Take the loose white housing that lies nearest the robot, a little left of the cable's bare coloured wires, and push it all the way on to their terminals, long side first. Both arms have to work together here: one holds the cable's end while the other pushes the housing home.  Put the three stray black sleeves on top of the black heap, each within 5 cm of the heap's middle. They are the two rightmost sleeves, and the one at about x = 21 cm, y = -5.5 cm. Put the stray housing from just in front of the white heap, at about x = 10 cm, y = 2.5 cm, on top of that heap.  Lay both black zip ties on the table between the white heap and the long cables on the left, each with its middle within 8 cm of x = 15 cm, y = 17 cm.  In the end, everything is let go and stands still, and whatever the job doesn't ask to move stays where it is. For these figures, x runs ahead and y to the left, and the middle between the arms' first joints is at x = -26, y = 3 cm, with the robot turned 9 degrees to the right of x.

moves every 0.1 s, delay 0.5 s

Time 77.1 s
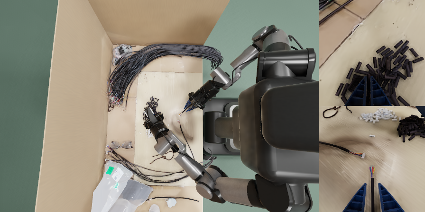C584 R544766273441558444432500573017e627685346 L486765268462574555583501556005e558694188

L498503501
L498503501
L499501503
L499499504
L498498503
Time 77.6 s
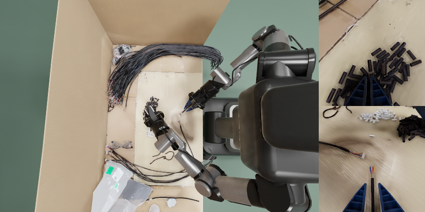C584 R544766273441558444432500573017e627685346 L487767271463574556584500554005e557693189

L499498502
L499498502
L499498502
L499498502
L499498501
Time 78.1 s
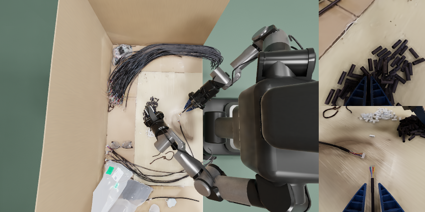C584 R544766273441558444432500573017e627685346 L486769271463574556584500555005e556693190

hold
L499499500500500500514
L499500500500500500513
L500500500500500500510
hold
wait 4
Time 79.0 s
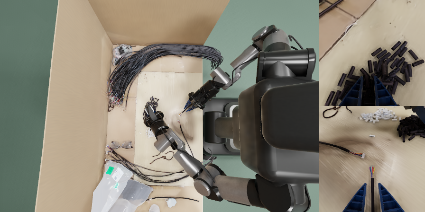C584 R544766273441558444432500573017e627685346 L486768272463574556584500554016e556693190

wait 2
L502491498499501500508
L503481495499503500508
L503484493498510501505
L504492492496515502500
L505496491494517502500
L506497490494517501500
L506497488495517501500
L507498488495517501500
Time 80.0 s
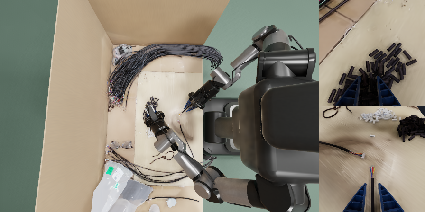C584 R544766273441558444432500573017e627685346 L488763271467574558588501548023e554691187

L508499486495517501500
L509499486495517501500
L509500485494516501500
L509500486494517501500
L508500487495517501500
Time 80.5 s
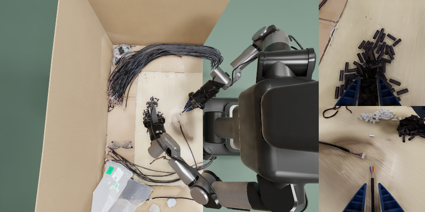C584 R544766273441558444432500573017e627685346 L492761266484579559598507518024e549686185

L507500487495517501500
L508500488495517501500
L509500490495517501500
L510500489495518501500
L510500488495518501500
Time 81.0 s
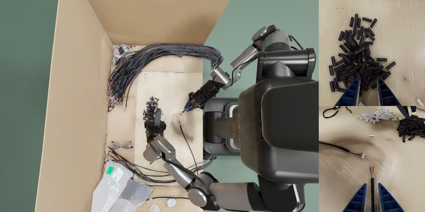C584 R544766273441558444432500573017e627685346 L497761260500584554599509486024e545681185

L510500487495517501500
L511501487495517501500
L511501489495518501500
L511502490495518501500
L509502492495517501500
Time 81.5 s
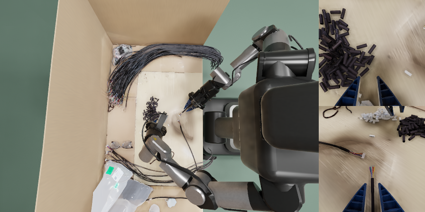C584 R544766273441558444432500573017e627685346 L502762253514589544589508454024e542678188

L508503492495517501500
L508503494495517501500e494490512
L508504495495516501500e494490512
L503503496496510502500
L502503499499503501500
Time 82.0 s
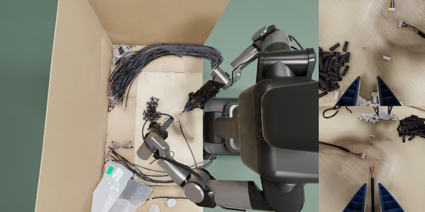C584 R544766273441558444432500573017e627685346 L507762247524592530570505428024e540675192

L503504500
L503505500
L503505499
L503505499e498496501
L504505500e497495501
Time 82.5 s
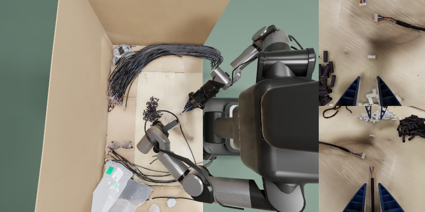C584 R544766273441558444432500573017e627685346 L510764246528594519553502415024e538672196

L500503497
L500501498
hold
hold
hold
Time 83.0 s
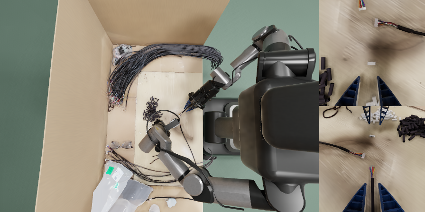C584 R544766273441558444432500573017e627685346 L512766246528594520553502416024e539672196

hold
hold
hold
hold
L505503503500501500500
L509506506500502500500
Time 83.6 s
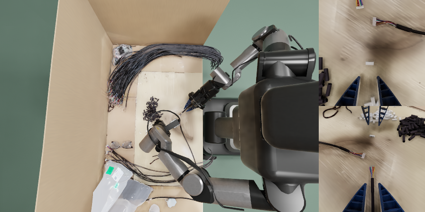C584 R544766273441558444432500573017e627685346 L512767246528594519553502415024e538672196

L511508506
L510507506500502500500
L508505504
L506505503
L504505502500502499500
L503506502e500499508
L503505502
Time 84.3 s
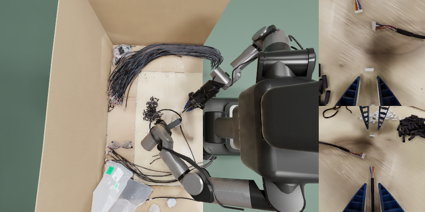C584 R544766273441558444432500573017e627685346 L515769248528594519552502414024e539673196

L502505501499502501500
L503505502
L502503502
L502502501
L502502501
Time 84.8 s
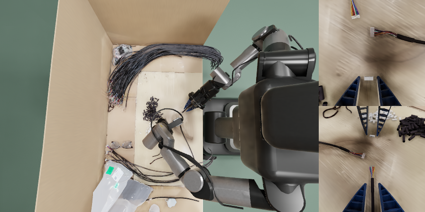C584 R544766273441558444432500573017e627685346 L517771248529594518550501414024e539674198

L502502501
L502502501
L502502501
L502502501
L502502501
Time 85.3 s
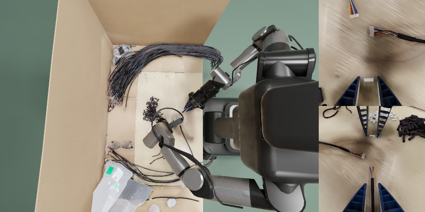C584 R544766273441558444432500573017e627685346 L517772249529594517549501413024e539673198

L504500502500500500476
L505498503500500500476
L504499501500501499488
L500500499500500500490
L501500500500500500490
L501500501500500500490
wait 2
L500499500500494500490
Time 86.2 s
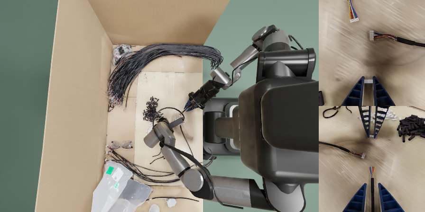C584 R544766273441558444432500573017e627685346 L518771249529594518549501413012e539673198

L500498500500487500490
L500498499500484500490
L500497500501484500490
L500497501501484500490
L499497500501484500490
L500498500501484500490
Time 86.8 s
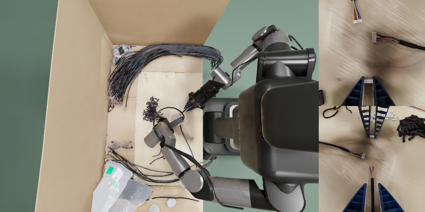C584 R544766273441558444432500573017e627685346 L518771250527594520557501418012e539673195

L499499499500484500490
L500499500500485500490
L500500500500485500490
L500503499500490500490
L500505499500495500490
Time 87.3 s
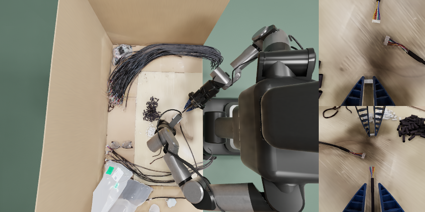C584 R544766273441558444432500573017e627685346 L518770250520594528579501439012e539673186

L500505499500497500490
L500505499500498500490
L500504499
hold
hold
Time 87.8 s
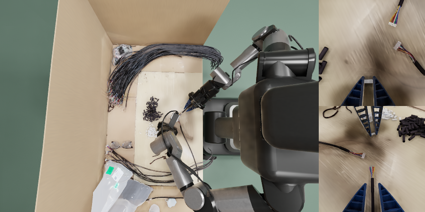C584 R544766273441558444432500573017e627685346 L517770250513594531590502457012e540673182

hold
L501500502
L501500501500500499514
L501500500500500500514
L500500500500500500511
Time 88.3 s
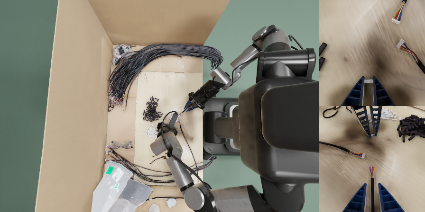C584 R544766273441558444432500573017e627685346 L517772249513594531591502459012e541674181

hold
hold
hold
hold
hold
hold
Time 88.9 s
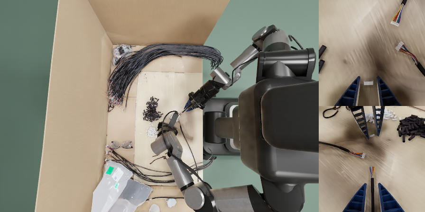C584 R544766273441558444432500573017e627685345 L517772249513594531591501459024e541674181

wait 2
R496504496 L500499500505499498500
R492507493499500501500 L500499500508499497500
R490507491 L498501497507498497500
R492504493 L499500499505499498500
R495504495 L498500500505499498500
R496505497 L498499500506499497500
R497505498 L499500499506499497500
R496504498 L500500500505499498500
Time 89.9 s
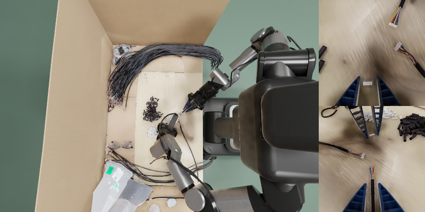C584 R543769271440557444432500573017e626687344 L518772249516591539591501459024e542676179

R497504498 L500500500504499498500
R497501498 L499499500508500496500
R498500498 L499499500512500494500
L500502500514498494500
L500503501514498494500
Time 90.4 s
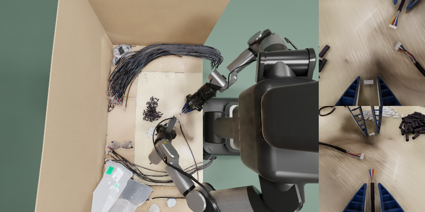C584 R541772270440557444432500573017e624689343 L517771249520586548591502460024e545679178

L500503500507498495500
L499501501502498498500
hold
hold
R500500500500500500483 L499500500500500501476
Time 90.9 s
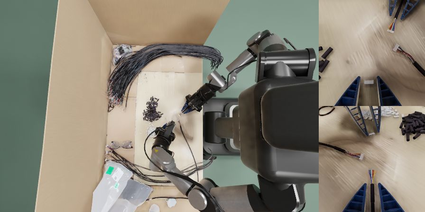C584 R541772270440557444432500573017e623690342 L518772249527571565592501460024e547682181

R500500500500500500483 L499500500500500501477
R500500500500500500495 L500501499499500500489
L500501499499500500490
L500500499500500500490
L500500499500500500490
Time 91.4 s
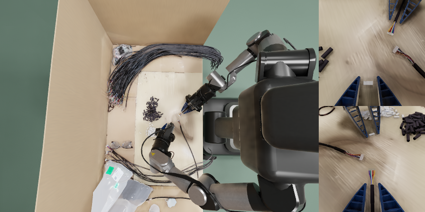C584 R541772270440557444432500573006e623690342 L518771250527570566592501460012e547684184

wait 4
R500496500 L502493502500501500490
R500492500 L504486503500502500490
R499489500500496500497 L509488507500509500490
R500491500501493499497 L514493510500515500490
R499494500501495500497 L518496517500517500490
R498496499 L519499518500516501490
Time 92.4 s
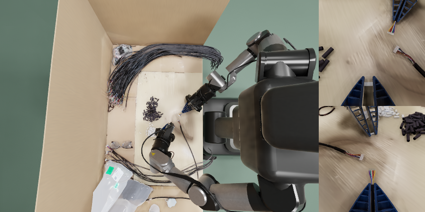C584 R541772269440557444432500573004e622689343 L518771250527571565592501461012e547683184

L513500513501510500490
L510500510501507500490
L510500510500507500490
L511499511500507500490
L508499509500505500490
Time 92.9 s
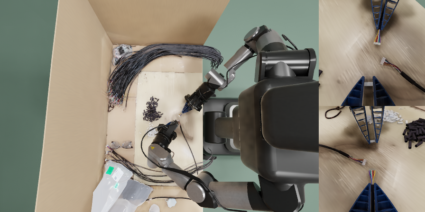C584 R540768269444558441427500569004e619688347 L526768255542571557580501440012e545681190

L506499507
L505499507
L504499506
L505500505
L504500504
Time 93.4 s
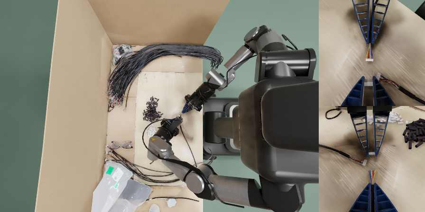C584 R540768269444558441427500569004e619688347 L529768258547571552574501433012e544681196

L504500504e497496499
L502500503e496495500
hold
hold
hold
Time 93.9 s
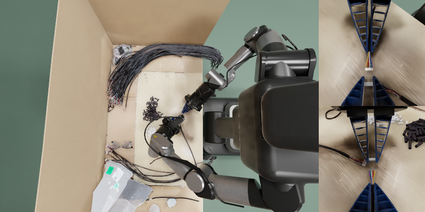C584 R540768269444558441427500569004e619688347 L532768261548571552573501432012e544681196

hold
L501499502
L502499504
L504499504
L503499502
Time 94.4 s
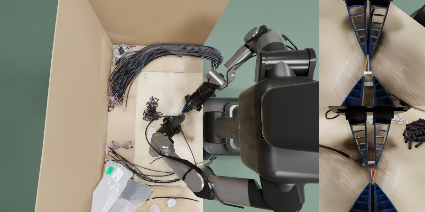C584 R540768269444558441427500569004e619687347 L533768261548571552573501432012e544680195

hold
hold
hold
hold
L502501500
L502502500
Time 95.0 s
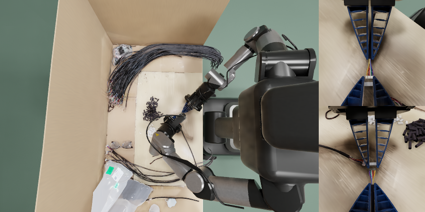C584 R540768269444558441427500569004e619687347 L533767263547571552573501432012e544680195

hold
hold
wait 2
L501500502
L502500503
L504499504
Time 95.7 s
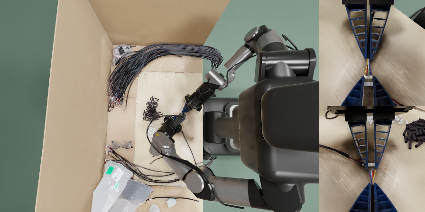C584 R540768269444558441427500569004e619687347 L534768262547571552573501432012e544681195

L505499505
L503500503
L503500503
L504500504
L503500503
L502499502
L502499501
L502499501
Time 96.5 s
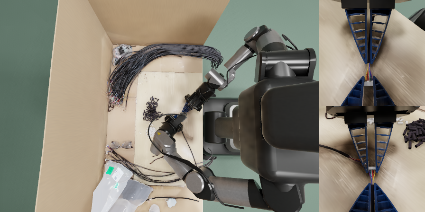C584 R540768269444558441427500569004e619687347 L535768264547571552573501432012e544681194

L502499501
L502499501
L501499501
hold
hold
